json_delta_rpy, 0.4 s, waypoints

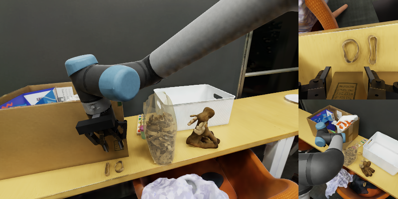R 674 331 105, 6 -19 -98, 44 89 -14, 40. Camera 248 447 420, 79 -50 -34, -55 -84 -4

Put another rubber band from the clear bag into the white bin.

{"arm": {"position": {"x": -29.9, "y": -88.1, "z": 147.1}, "rotation": {"roll": 5.4, "pitch": 0.2, "yaw": -25.0}, "grip": 0.81}}
